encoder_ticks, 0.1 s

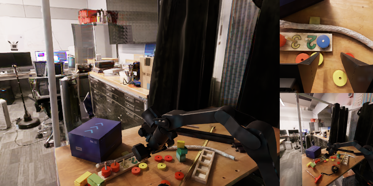R joints 0 117 95 -36 4 6, 514 -9 46, 52 -6 -85, -11 -99 0, 46. Camera 51 462 506, 71 -65 -27, -68 -73 -2
2050,3377,3124,1638,2090,2111,46

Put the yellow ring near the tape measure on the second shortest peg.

2044,3291,2975,1741,2107,2126,47
